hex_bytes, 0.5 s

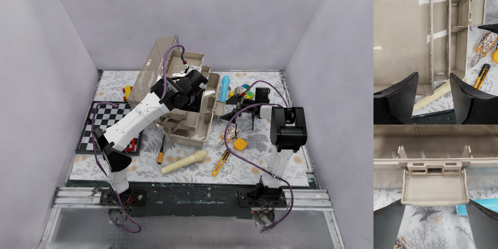R 169 863 605, -95 20 25, 26 0 97, 89. L -6 667 492, 14 75 65, 98 0 -22, 48. Camera 947, -2 86 52, 100 2 0

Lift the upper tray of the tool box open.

80080080080080080028172E7F78DC80F808805E13
